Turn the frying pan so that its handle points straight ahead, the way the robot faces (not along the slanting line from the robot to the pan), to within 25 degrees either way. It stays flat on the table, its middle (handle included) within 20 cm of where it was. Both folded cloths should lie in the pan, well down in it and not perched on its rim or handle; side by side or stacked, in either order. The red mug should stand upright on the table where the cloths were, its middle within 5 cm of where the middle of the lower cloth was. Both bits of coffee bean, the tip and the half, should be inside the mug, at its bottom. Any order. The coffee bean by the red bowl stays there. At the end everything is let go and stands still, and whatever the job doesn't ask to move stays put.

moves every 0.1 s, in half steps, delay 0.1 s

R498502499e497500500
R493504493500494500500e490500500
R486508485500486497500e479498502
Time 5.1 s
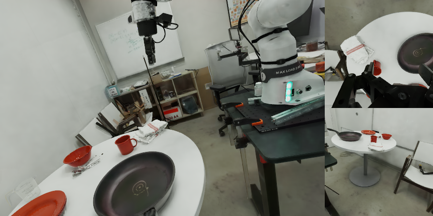C518 R485508420484599505495504400089e610412404

R474514474498478496500e466498503
R461522462498468496500e448498504
R446526452496460495500e432498505
R435534439493452495500e417500507
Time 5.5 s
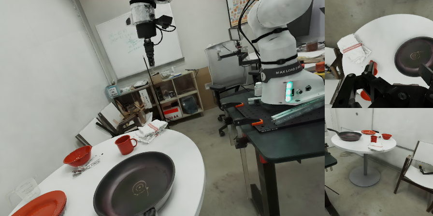C518 R483510417485599504505505400089e607411404

R427542430490446493500e402502506
R423550422490440493500e392506504
R417558413487434493500e382512504
R416566405486430495500e376518502
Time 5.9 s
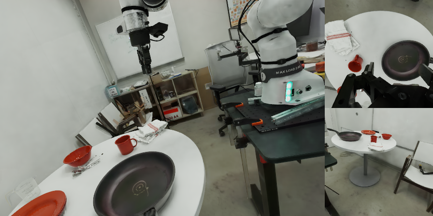C518 R476517408489599498530502405089e596412405

R414574397486426495500e371526501
R414580389485424497500e366534498
R417588382481422499500e366542495
R422594375478422499500e365550492
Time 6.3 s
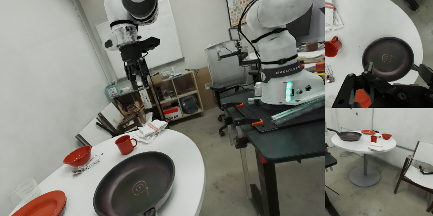C518 R468528393495599489562495422089e580415404

R426600373477422501500e368558489
R433604371475424504500e370566486
R438606367474424506500e375574482
R445608367471426506500e381580481
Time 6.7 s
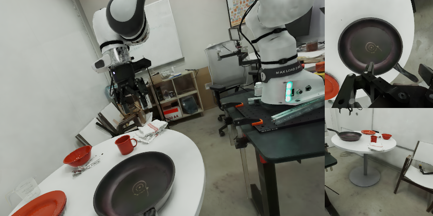C518 R461542375502598479587488452089e563422403

R452608367470428508500e388584478
R457606371469432509500e396588477
R464604376469438512500e404590476
R470600380469442512500e414590475
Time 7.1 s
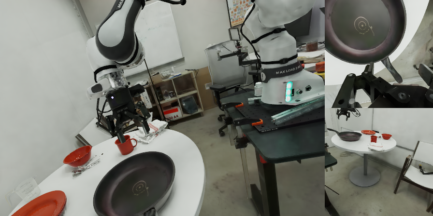C518 R458559357510594468598485488089e548432400

R477596388471448513500e423590477
R480588394471452513500e433586477
R483582404473458513500e442582478
R486572413475464514500e451576479
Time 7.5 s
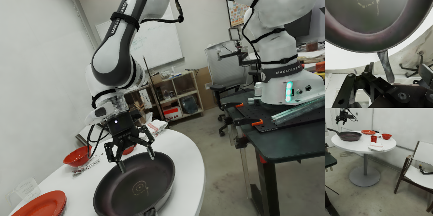C518 R458573341516590459598489516089e538443397

R486562423476468513500e458568482
R487550436480474510500e467558484
R486536451483480510500e475546487
R484522464487488508500e483534490
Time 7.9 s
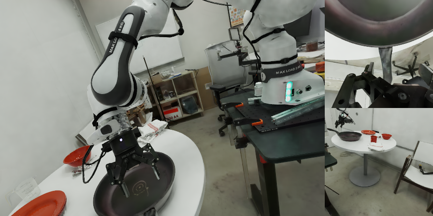C518 R460583332520586454594495532089e533452394

R484510474491494506500e489522495
R483502483494496505500
R483498486494498505500
R487498488495498504500
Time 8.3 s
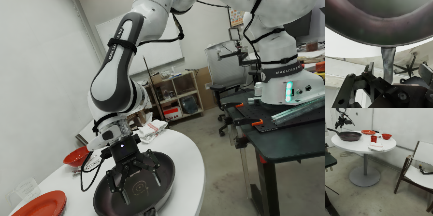C518 R459585329521585452593497536089e531455393

R488498489
R488498489
R490500490
R492500494
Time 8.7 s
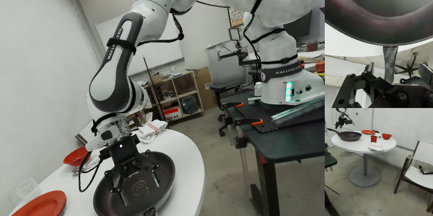C518 R458585329520585452593499537089e531455393

R497500498
hold
hold
hold
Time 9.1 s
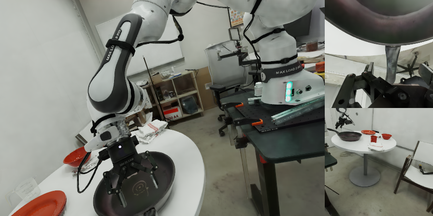C518 R457585328520585451593500537089e531456393

R504518488500500500486
R504536478500498500486
R504538478500498500489
R501544474502498501483
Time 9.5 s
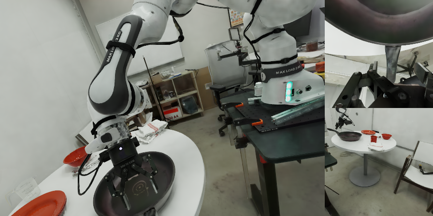C518 R458587327520584450593499537075e530457393

R497544476502498501484
R496540478502498501488
R497536480
R495526487
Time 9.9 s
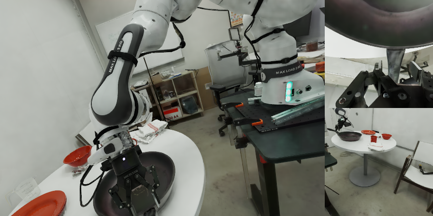C518 R459593323521584450592499538059e528461391

R494522491
R496518492
R497518493
R499518494
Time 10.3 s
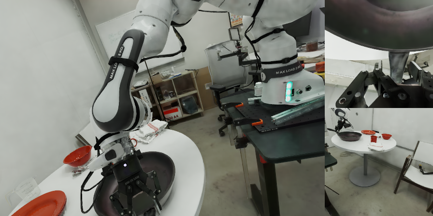C518 R459596321521584450592499538059e527464390

R500518493
R500518493
R499512494
R498508496
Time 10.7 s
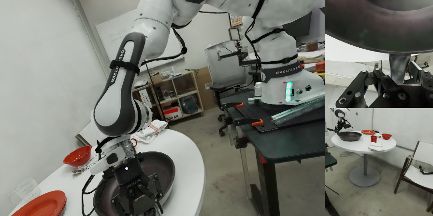C518 R460598320521584450592499538059e527466389

R497504498502498504460
R496504499502498504460
R497504500502498501460
R499504502502500501460
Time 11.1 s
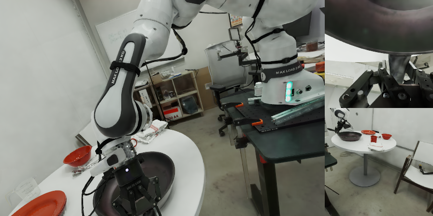C518 R459598320521584450592500539040e527466389

R498502503502500501466
R498502503502500501467
R498502503502500501467
R498502503502500501467
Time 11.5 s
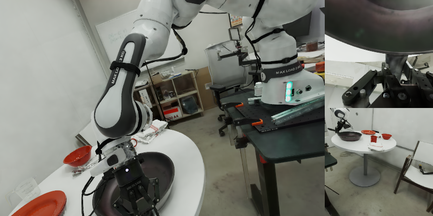C518 R459598319521584451592500539034e527466389

R498502503
R498502503
R498502503
R498502503
R498502503
R498502503
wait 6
R490498497500506500490
R479494495500514500490
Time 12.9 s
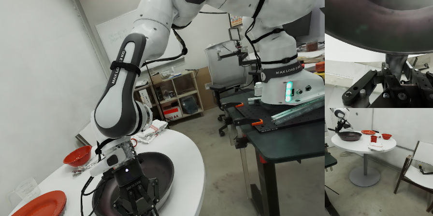C518 R459598319521585451592500539034e527466389

R459494488501526498490
R445494480500534497490
R429494476498544496490
R417494472498552496490
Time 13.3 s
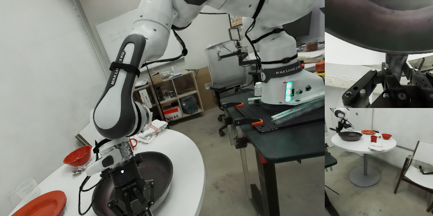C518 R453598319514586450596501529034e527468388

R410494475496556495490
R408494478496558495490
R407494485495558494490
R407494490495560494490
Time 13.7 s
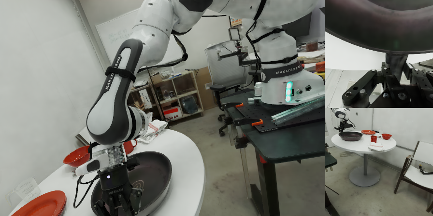C518 R440598317500586449600502505034e526472386

R406494497495560494490
R407494502493560495490
R407494510493560495490
R408494515493560495490
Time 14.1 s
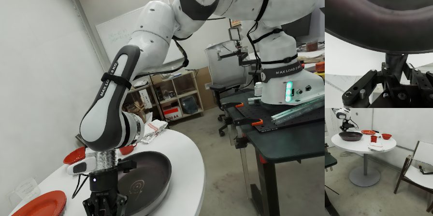C518 R427598319486586451597503478034e525477383

R409494521493560495490
R411494525493560495490
R415494530493560495490
R416494535492560497490
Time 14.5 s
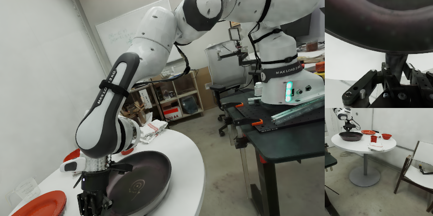C518 R414598324473586456588503452034e525483380

R419494541492560497490
R421494545492560497490
R427494551491560499490
R430494556491560499490
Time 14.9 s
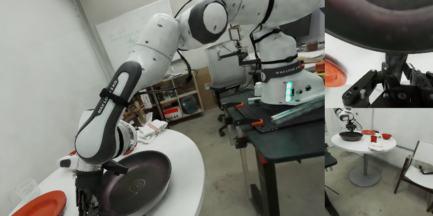C518 R403598332462586465571503430034e526490377

R435494559491560499490
R439494565491560499490
R445494569491560499490
R450494570490560500490
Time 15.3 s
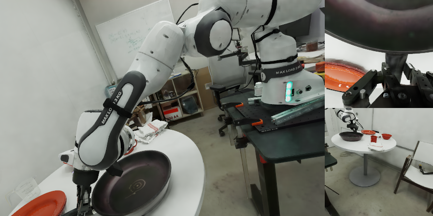C518 R395598342454586477550504413033e526496375

R456494575490560500490
R465496573490558500490
R473494555491544499490
R481494548491540499490
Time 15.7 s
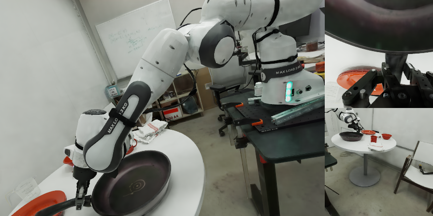C518 R389598354448585489526504404033e527501375

R486496544491536499490
R489496543492534497490
R491496540492530497490
R494496535492526497490
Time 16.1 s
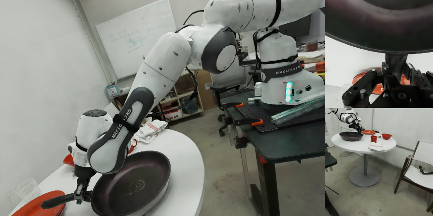C518 R387598360446584496513504401033e527503375

R495496531492524497490
R498496530493522495490
R498496530493522495490
R499496532492522494490
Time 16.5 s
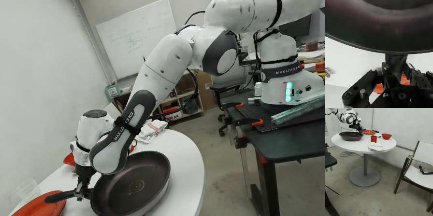C518 R386598363445584500505503400033e527504375

R499496529492520494490
R501496523492518494490
R502496518492516494490
R502496514493514493517
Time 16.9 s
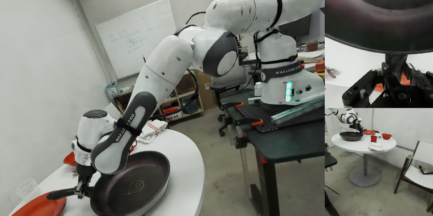C518 R386598365445583502501503400033e527504375

R503496512493512493517
R505496511493510493517
R506500509495508494509
R506502509495504494500
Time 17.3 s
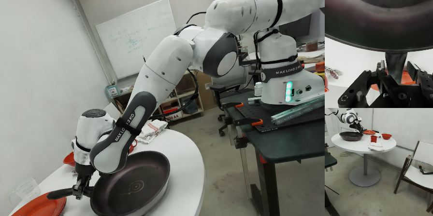C518 R385597366445584503497502400050e527504375

R505502506e495488507
R505500503
hold
hold
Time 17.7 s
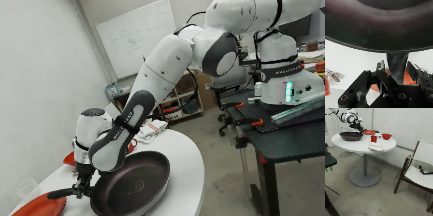C518 R386598367447585502495500400051e527504375

hold
R503502502
hold
hold
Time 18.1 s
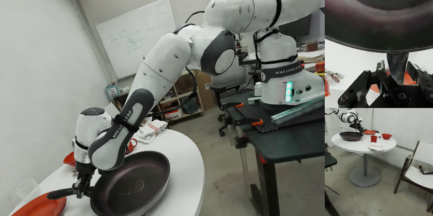C518 R386598367447585502495499400051e527503376

hold
hold
hold
hold
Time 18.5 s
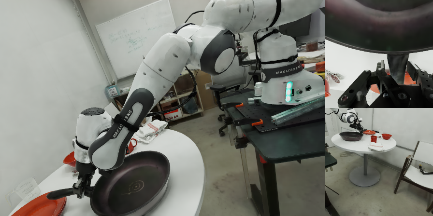C518 R386598367448585502495499400051e527502376

R500468503506498499500
R502438504508496496500
R516418522511494491500
R532412538515492486500
R551436559516492484500
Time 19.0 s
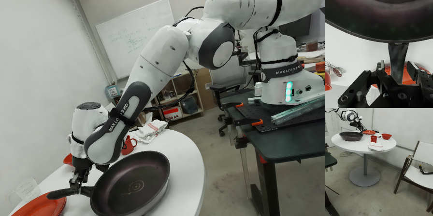C518 R385591368448585503497502400051e527497375

R565462574516492484500
R577486582516492484500
R580498584515494486500
R577498582514494488500
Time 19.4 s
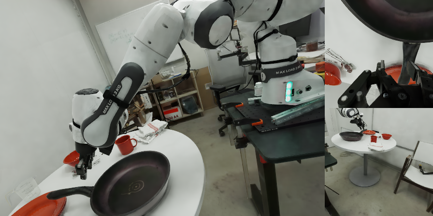C518 R392585378454588507502509400051e528484373

R573494580511492491500
R569490579510492493500
R566486579512492494500
R563486580512494494500
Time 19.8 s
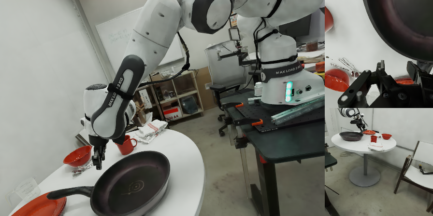C518 R402586389460591511506515401051e529475373

R561484580511494495500
R558484584511494495500
R557484585511492495500
R555484588511492495500
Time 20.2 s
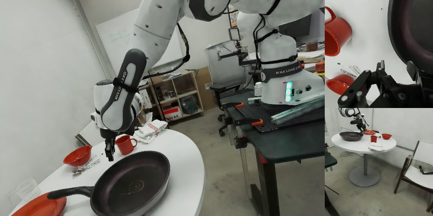C518 R412586400464592515510520402051e531468374

R554482590511492495500
R554482590511494495500
R552482589511494495500
R550482588511494495500
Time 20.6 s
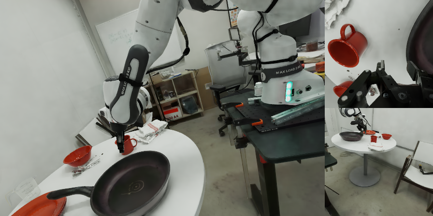C518 R421587411468593518515524404051e532462377

R549482589511494495500
R548480594512494497500
R547480595512494497500
R548478598512494497500
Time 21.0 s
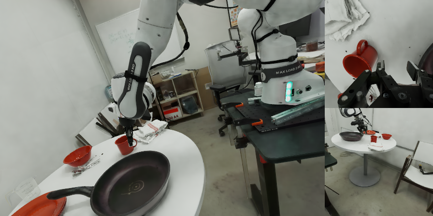C518 R430587422472594521520527406051e533458380

R547478600512494497500
R547478600512494497500
R547478600514494498500
R547478600514496498500
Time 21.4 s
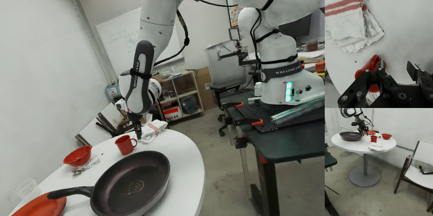C518 R439587433476594524525530408051e534455383

R545480601514496498500
R545484601514494498500
R544488600514494498500
R543494602514494498500
